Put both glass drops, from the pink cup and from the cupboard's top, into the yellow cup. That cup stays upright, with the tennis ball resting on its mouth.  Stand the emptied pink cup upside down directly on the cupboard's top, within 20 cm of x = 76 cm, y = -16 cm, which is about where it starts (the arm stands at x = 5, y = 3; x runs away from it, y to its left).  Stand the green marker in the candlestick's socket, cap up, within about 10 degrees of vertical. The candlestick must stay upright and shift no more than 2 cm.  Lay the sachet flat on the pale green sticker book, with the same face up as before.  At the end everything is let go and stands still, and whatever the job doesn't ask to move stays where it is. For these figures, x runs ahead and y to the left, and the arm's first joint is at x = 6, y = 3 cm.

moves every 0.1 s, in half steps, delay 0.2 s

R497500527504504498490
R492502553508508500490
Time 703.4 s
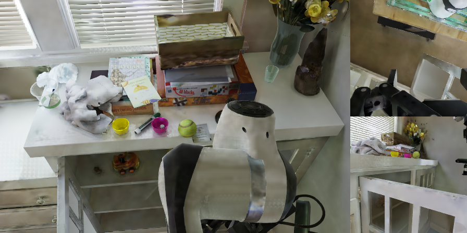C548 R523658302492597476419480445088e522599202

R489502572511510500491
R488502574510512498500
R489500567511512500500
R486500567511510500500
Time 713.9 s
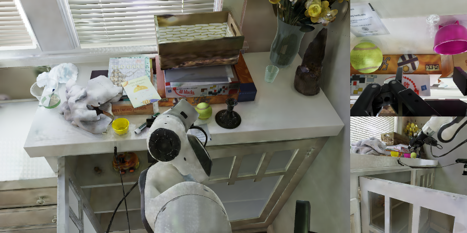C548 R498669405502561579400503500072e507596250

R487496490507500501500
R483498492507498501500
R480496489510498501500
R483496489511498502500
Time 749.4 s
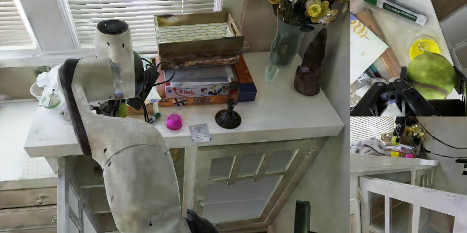C548 R455663403486598516467511406062e495610278

R497522506
R496540510
R496544510
R497532506
R499520499
R499520499500498500490
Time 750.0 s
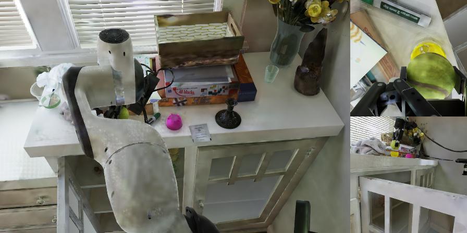C548 R454670405486598516466510406062e495611279

R499518501
R499514501
R499514501
R499516501
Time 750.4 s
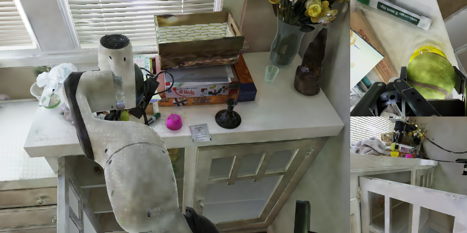C548 R454674405486598516467510406062e495611279

R499516501
R499510501
R500504500
hold
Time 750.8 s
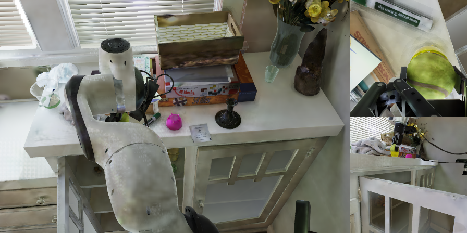C548 R454677405486598516467510406062e495611279

hold
hold
R500500500500500500514
R500500503500500500514
R499500501500500500514
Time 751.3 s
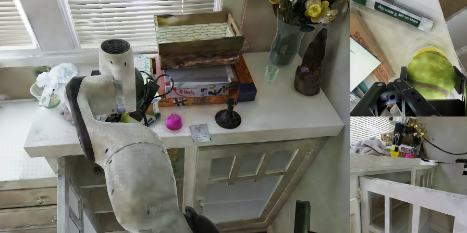C548 R454677405486598516467511406062e495611279

R499500501500500500508
R506478497499510501500
R513454493500520503500
R538452489500526503500
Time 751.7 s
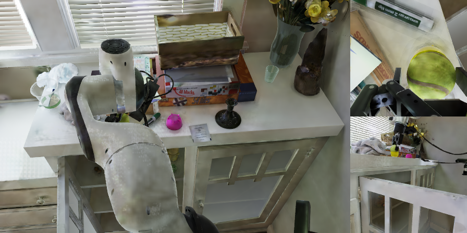C548 R454677405486598516466511407076e495611278

R558470488497530503500
R549496494497522503500
R548504499500520503500
R554506496500524503500
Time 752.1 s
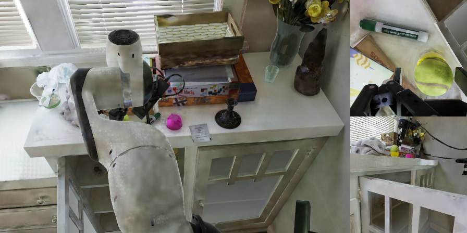C548 R463669404488598518449509415076e497608275

R572508494499524501500
R571508495499524504500
R565506495500526503500
R566508494500524503500
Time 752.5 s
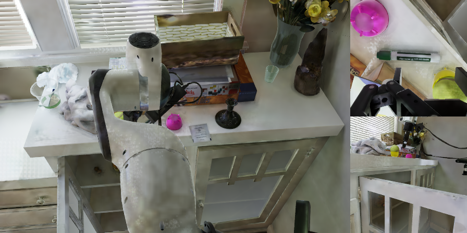C548 R475670403489598519435507424076e500606272

R568506495500524503500
R566508497499526504500
R566508497500524503500
R566506497500524503500
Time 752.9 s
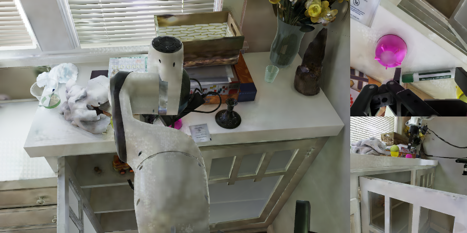C548 R490671403491597521422506438076e503604269

R568506495500526503500
R566508494497524503500
R564508497499524504500
R555506497500522503500
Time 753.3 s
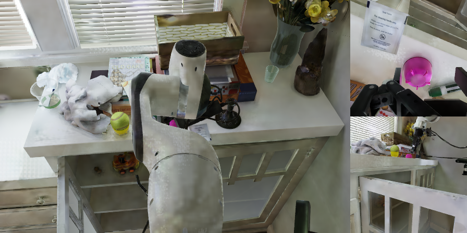C548 R505672402493597522411504454076e506603268

R548504499499518501500
R535504498499514501500
R525502499500510500500
R518508501500508500500
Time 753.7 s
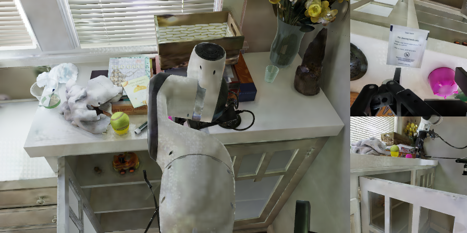C548 R516674401494597522405502467076e508603267

R514512502500508500500
R514512502499508501500
R514510502501508501500
R511510502501508501500
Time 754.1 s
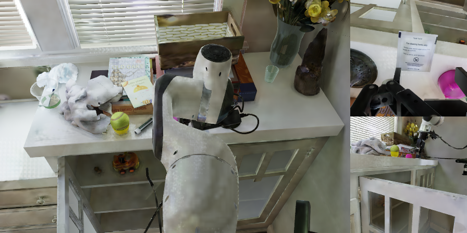C548 R520675401495597522404501473076e508603268

R511510502500508500500
R511510500499508501500
R509504503
R503502503
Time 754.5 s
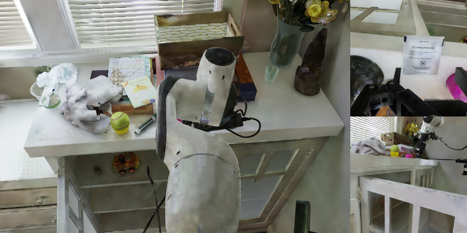C548 R523677402495597522402500479076e509603268

hold
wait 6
R500514506500502500500
R499526513500506500500
R499534516500506500500
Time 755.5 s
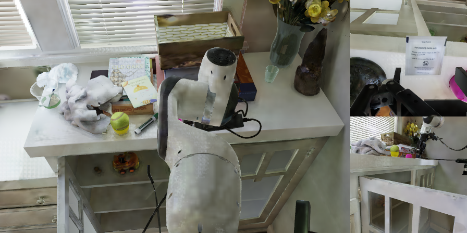C548 R523677402495597522402500481076e509604269

R498530511
R497522506500502500500
R499518504
R499514504
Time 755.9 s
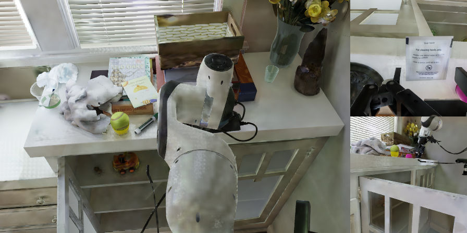C548 R523683404496597522401500483076e509606272

R499510504
R499510501
R499514501
R499516504
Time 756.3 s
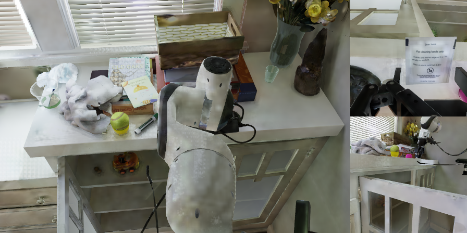C548 R523686405496597522401500484076e508606273

R499512504
R499506501
R499504499
R500504500
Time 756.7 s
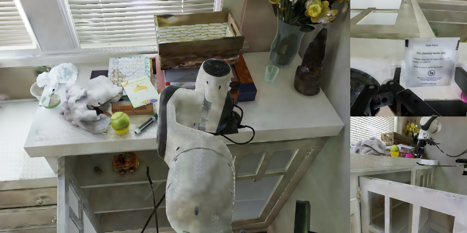C548 R523688406496597522401500484076e508607273

R500504500
R499504499
R499504499
R500504500
R500504500
R499504501500500500460
R500502503500500500460
R499502501500500500460
R496506499499500501460
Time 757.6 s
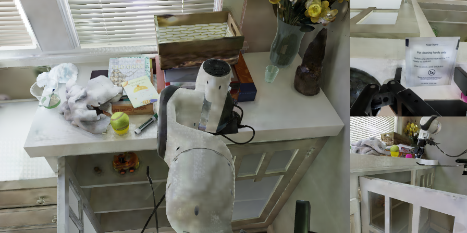C548 R523688406496597523401500484069e508607273

R496506499499500501460
R496506499499500501460
R496480499501498501460
R493454499504494501490
